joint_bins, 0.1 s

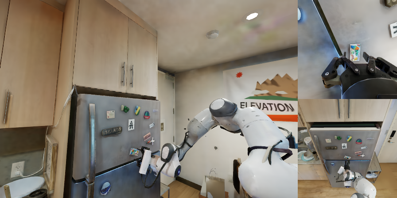R joints -58 46 53 -117 156 129 -91, 765 -38 383, 99 11 4, 0 -35 94, 69. Camera 19 541 709, 73 -68 10, -68 -73 1

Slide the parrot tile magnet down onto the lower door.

129 129 128 130 128 129 129 205
